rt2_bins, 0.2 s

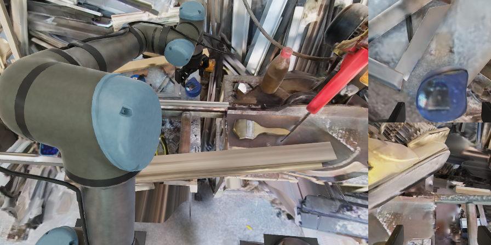R 382 -682 414, 47 1 -88, 3 -100 0, 87. L 634 30 67, 0 0 -100, 63 -78 0, 87. Camera 73 -5 752, 46 7 -88, 7 -100 -4

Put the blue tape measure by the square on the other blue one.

0 128 128 128 128 128 128 0 128 128 119 128 126 130 0
